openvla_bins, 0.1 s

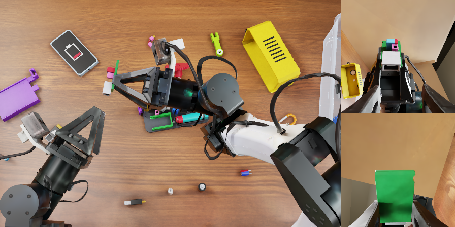R -96 -56 698, -97 -18 -14, -17 12 98, 29. L -131 4 677, 52 -84 14, 7 -12 -99, 37. Camera 906, 1 -31 -95

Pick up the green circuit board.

128 128 128 128 128 128 0 128 128 127 129 128 128 101
